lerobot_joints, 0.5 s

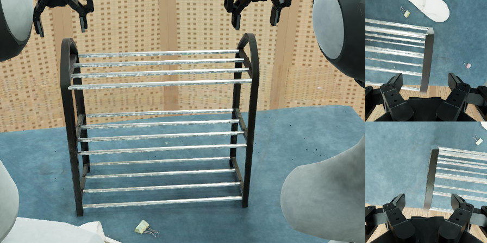R joints -21 -28 20 -123 8 107 130, 458 -228 471, 19 -3 -98, -1 100 -3, 75. L joints -21 -19 11 -116 4 107 123, 495 176 473, 18 -4 -98, -1 100 -4, 75. Camera -424 119 779, 84 -18 -51, -21 -98 0
{"right_j1.pos": -21.2, "right_j2.pos": -28.3, "right_j3.pos": 19.6, "right_j4.pos": -122.7, "right_j5.pos": 8.3, "right_j6.pos": 106.7, "right_j7.pos": 130.0, "right_grip.pos": 88, "left_j1.pos": -21.4, "left_j2.pos": -18.8, "left_j3.pos": 11.0, "left_j4.pos": -115.6, "left_j5.pos": 3.6, "left_j6.pos": 107.4, "left_j7.pos": 123.1, "left_grip.pos": 88}

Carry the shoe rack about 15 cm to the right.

{"right_j1.pos": -22.8, "right_j2.pos": -25.2, "right_j3.pos": 21.2, "right_j4.pos": -119.2, "right_j5.pos": 8.3, "right_j6.pos": 106.1, "right_j7.pos": 136.6, "right_grip.pos": 88, "left_j1.pos": -22.1, "left_j2.pos": -14.7, "left_j3.pos": 11.8, "left_j4.pos": -111.6, "left_j5.pos": 4.1, "left_j6.pos": 108.0, "left_j7.pos": 129.4, "left_grip.pos": 88}
